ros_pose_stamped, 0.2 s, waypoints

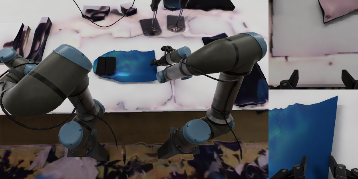R 554 -171 43, 36 46 -81, 18 -89 -42, 50. L 319 589 117, 0 0 -100, -1 -100 0, 88. Camera -178 19 970, 49 -3 -87, -3 -100 2
right_pose: {position: {x: 0.5539, y: -0.1713, z: 0.0430}, orientation: {x: -0.950, y: -0.047, z: -0.203, w: 0.233}}
right_gripper: {position: 0.0498}
left_pose: {position: {x: 0.3191, y: 0.5895, z: 0.1173}, orientation: {x: -1.000, y: 0.007, z: -0.001, w: 0.001}}
left_gripper: {position: 0.0875}

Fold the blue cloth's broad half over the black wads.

right_pose: {position: {x: 0.5546, y: -0.1660, z: 0.0475}, orientation: {x: -0.935, y: 0.002, z: -0.213, w: 0.284}}
right_gripper: {position: 0.0501}
left_pose: {position: {x: 0.3191, y: 0.5894, z: 0.1172}, orientation: {x: -1.000, y: 0.007, z: 0.000, w: 0.001}}
left_gripper: {position: 0.0872}
